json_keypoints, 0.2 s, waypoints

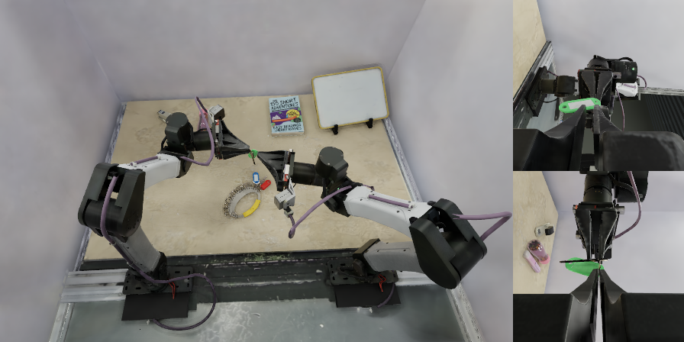R 268 -13 260, 20 98 -1, 1 1 100, 2. L 308 30 254, 6 -100 -2, 3 -2 100, 8. Camera -149 13 879, 52 -2 -86, -4 -100 -1
{"right": {"points": [243.3, -130.6, 261.9, 267.5, -13.2, 249.3, 267.8, -12.9, 271.1]}, "left": {"points": [301.0, 150.2, 256.2, 308.9, 30.2, 267.9, 307.9, 30.7, 239.9]}}

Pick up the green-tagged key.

{"right": {"points": [243.2, -130.5, 262.1, 267.4, -13.2, 250.4, 267.6, -12.9, 270.4]}, "left": {"points": [286.6, 155.4, 261.3, 293.8, 35.5, 274.2, 293.7, 35.8, 245.9]}}
